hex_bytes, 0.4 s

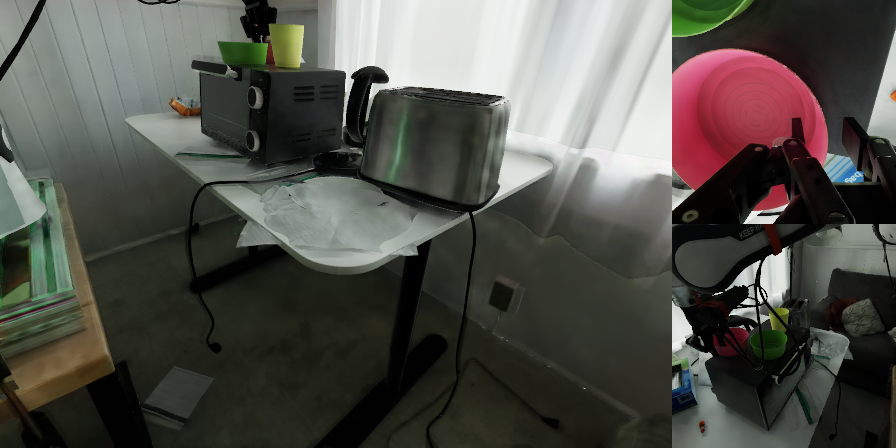R -206 19 1047, 11 99 -13, -74 17 65, 34. Camera 258, 2 48 88, 100 -3 0

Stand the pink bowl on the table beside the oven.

7FF805804809803806FF7
